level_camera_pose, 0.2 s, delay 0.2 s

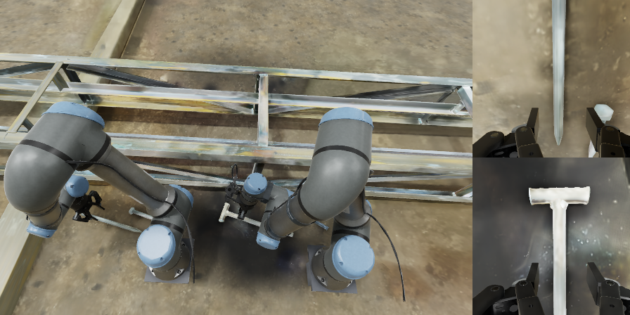R 35 1091 420, -13 99 5, 32 -1 95, 50. L -616 1092 403, 25 97 -8, 29 0 96, 48. Camera 1214, 0 84 54, 100 -1 0
R509773355487599505532499595050 L346773351525597492529500596048

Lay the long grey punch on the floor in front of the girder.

R509770355487599505532499595050 L346770351525597492529500596048
